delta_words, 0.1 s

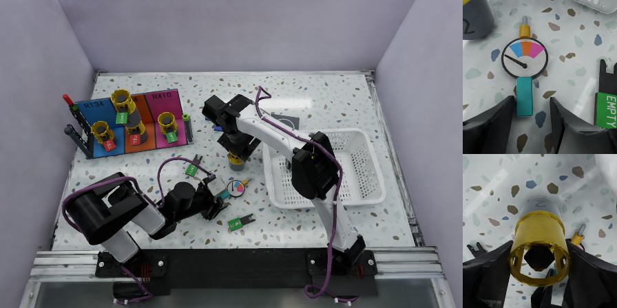R 22 879 497, 22 94 26, 77 0 -64, 56. L -30 948 364, 77 41 49, 54 -1 -84, 43. Camera 967, 0 87 49, 100 0 0

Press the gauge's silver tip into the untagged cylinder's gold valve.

R right 5 away 3 tipaway 0 close 12 L right 1 up 5 away 2 tipaway 1 tipright 1 open 1
